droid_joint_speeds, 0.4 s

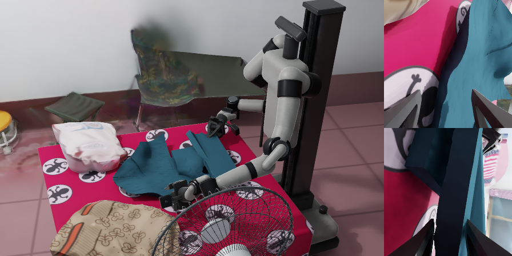R joints 57 1 33 -142 -80 -73 -10, 266 -139 50, 73 61 -30, 24 19 95, 33. L joints -25 26 -14 -65 77 57 -15, 556 151 40, 42 -73 -54, 4 -58 81, 55. Camera 928 1435 1275, -28 -78 -56, -94 34 0

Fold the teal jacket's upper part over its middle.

[0.00, 0.00, 0.00, -0.01, 0.02, 0.01, -0.02, 1.00, 0.00, 0.00, 0.00, 0.00, 0.00, 0.00, 0.00, 0.38]
